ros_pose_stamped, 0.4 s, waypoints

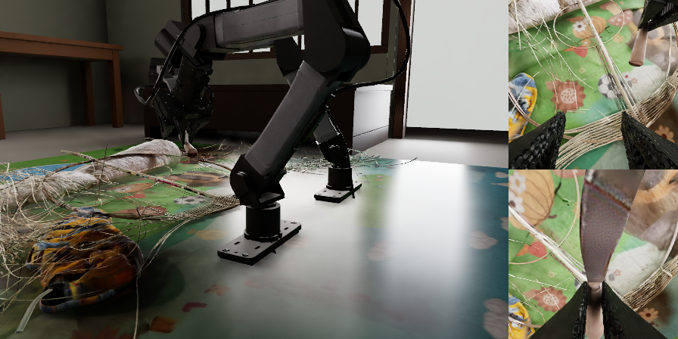R 371 -29 137, 10 -1 -99, -63 -77 -6, 16. L 255 139 185, 57 -32 -76, -43 -90 6, 58. Camera -342 826 277, 50 -85 -19, -86 -51 0
right_pose: {position: {x: 0.3710, y: -0.0290, z: 0.1371}, orientation: {x: -0.940, y: 0.337, z: -0.050, w: 0.011}}
right_gripper: {position: 0.0161}
left_pose: {position: {x: 0.2554, y: 0.1393, z: 0.1853}, orientation: {x: 0.917, y: -0.195, z: 0.333, w: 0.101}}
left_gripper: {position: 0.0579}

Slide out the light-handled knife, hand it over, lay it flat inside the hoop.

right_pose: {position: {x: 0.3404, y: -0.0097, z: 0.1360}, orientation: {x: -0.935, y: 0.348, z: -0.055, w: -0.028}}
right_gripper: {position: 0.0000}
left_pose: {position: {x: 0.2625, y: 0.0895, z: 0.1647}, orientation: {x: 0.857, y: -0.279, z: 0.408, w: 0.145}}
left_gripper: {position: 0.0539}
